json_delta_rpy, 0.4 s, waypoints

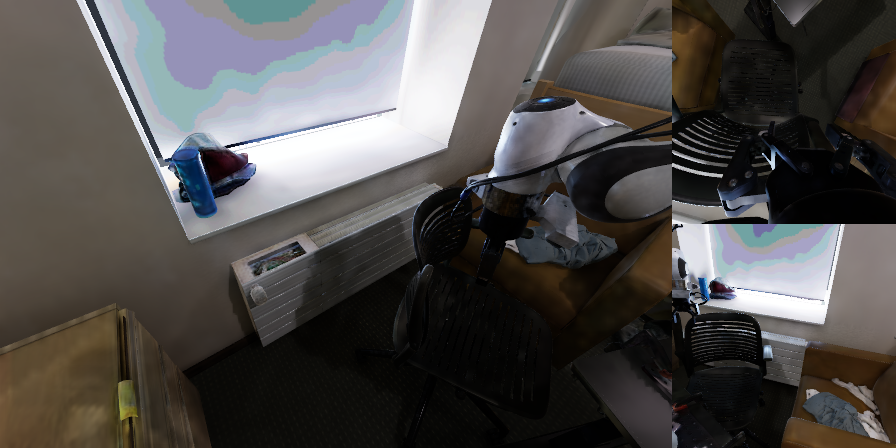R 338 489 112, -9 -9 -99, -72 70 0, 88. Camera 25 890 570, 74 -15 -66, -18 -98 2

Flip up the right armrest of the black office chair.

{"arm": {"position": {"x": 84.8, "y": -141.1, "z": -30.2}, "rotation": {"roll": 3.2, "pitch": -3.6, "yaw": 0.8}}}
